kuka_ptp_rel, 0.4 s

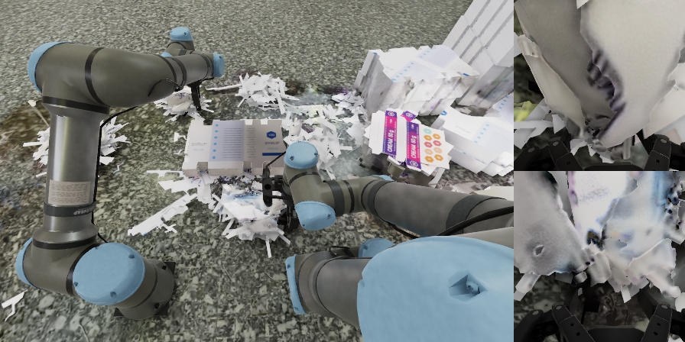R joints 98 -104 155 -140 -91 -82, 220 -131 6, 0 0 -100, 100 -1 0, 88. L joints 77 -40 66 -115 -92 -112, 784 236 4, -1 0 -100, 99 14 -1, 88. Camera -117 -14 744, 57 -1 -82, -2 -100 0

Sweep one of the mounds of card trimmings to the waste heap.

R: PTP_REL {A1 5.15, A2 3.07, A3 -1.99, A4 -1.00, A5 0.11, A6 5.15}
L: PTP_REL {A1 1.54, A2 -0.62, A3 1.18, A4 -0.51, A5 0.02, A6 1.54}
